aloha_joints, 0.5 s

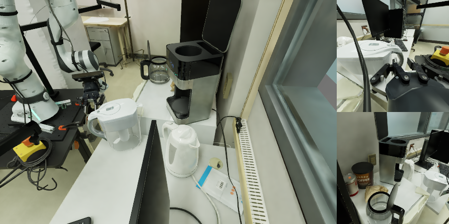R joints 23 18 8 -158 -72 103 0, 298 -77 90, 20 -94 -29, -98 -20 -2, 41. Camera 669 -717 645, 1 75 -66, 100 -1 0
[0.401, 0.314, 0.131, -2.759, -1.253, 1.803, -0.006, 0.47]

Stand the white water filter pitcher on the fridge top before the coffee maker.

[0.393, 0.306, 0.130, -2.771, -1.254, 1.849, -0.029, 0.47]
